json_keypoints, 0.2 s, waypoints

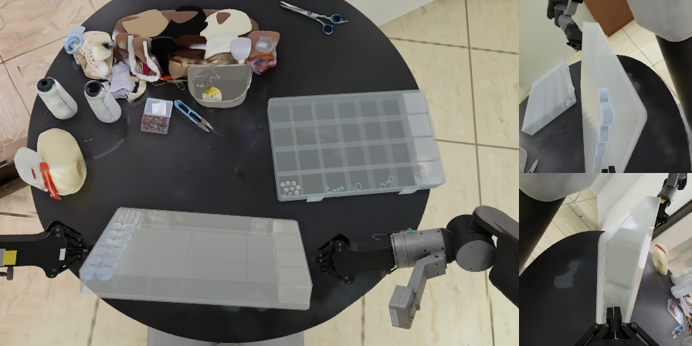R 223 -143 119, -6 93 -37, 73 30 62, 0. L 251 225 120, 9 -87 -48, -84 20 -51, 0. Camera 151 0 857, 30 -8 -95, -2 -100 7
{"right": {"points": [230.5, -254.5, 163.5, 215.8, -146.4, 112.7, 230.4, -140.4, 125.0]}, "left": {"points": [241.2, 329.7, 177.4, 243.1, 226.7, 115.1, 259.8, 222.8, 125.3]}}

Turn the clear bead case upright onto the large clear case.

{"right": {"points": [231.0, -249.6, 167.2, 216.3, -140.4, 118.7, 230.8, -134.7, 131.2]}, "left": {"points": [240.4, 321.8, 181.3, 240.8, 217.2, 121.6, 257.3, 213.2, 132.1]}}
